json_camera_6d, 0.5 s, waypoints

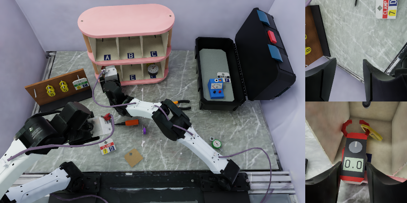R -219 -111 1119, -31 -73 61, 95 -25 18, 37. L -252 100 789, 16 1 99, 27 96 -5, 41. Camera 961, 2 -52 -85
{"right": {"position": [-0.219, -0.111, 1.119], "rotation": [-0.020, -0.640, -0.768, 0.952, -0.247, 0.180], "gripper": 0.037}, "left": {"position": [-0.252, 0.100, 0.789], "rotation": [0.949, -0.278, -0.149, 0.273, 0.961, -0.051], "gripper": 0.041}}

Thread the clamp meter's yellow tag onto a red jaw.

{"right": {"position": [-0.219, -0.110, 1.120], "rotation": [-0.032, -0.651, -0.758, 0.942, -0.273, 0.195], "gripper": 0.052}, "left": {"position": [-0.252, 0.100, 0.789], "rotation": [0.950, -0.275, -0.145, 0.269, 0.961, -0.061], "gripper": 0.042}}
